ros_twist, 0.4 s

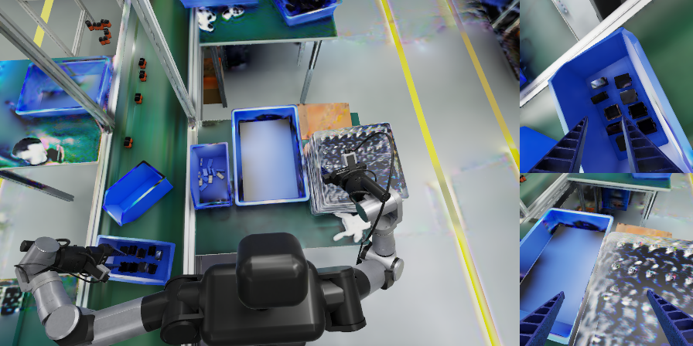R 442 -320 315, 78 22 -58, 26 -96 -1, 103. L 140 539 191, -6 -52 -85, -81 52 -27, 44. Camera 75 -1 1278, 34 -2 -94, -7 -100 0

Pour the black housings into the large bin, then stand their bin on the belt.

right_twist: {linear: {x: 0.000, y: 0.000, z: 0.000}, angular: {x: 0.00, y: 0.00, z: 0.00}}
right_gripper: {position: 0.103}
left_twist: {linear: {x: -0.126, y: 0.005, z: 0.031}, angular: {x: -0.02, y: 0.55, z: 0.72}}
left_gripper: {position: 0.044}
